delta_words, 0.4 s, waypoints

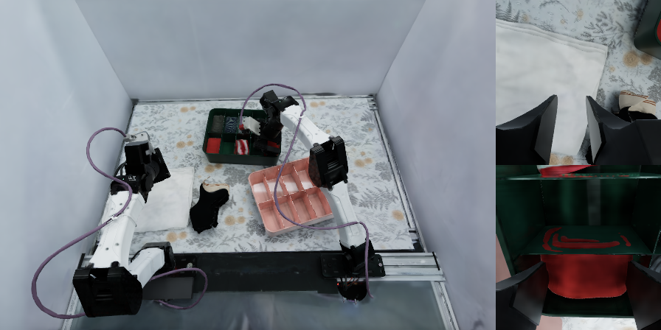R 59 904 622, -36 93 2, 7 0 100, 76. L -320 794 454, -13 69 71, 95 -12 30, 33. Camera 967, -2 86 51, 100 3 0

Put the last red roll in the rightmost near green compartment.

R right 1 up 3 tipright 1 open 13 L right 0 tipaway 0 close 1
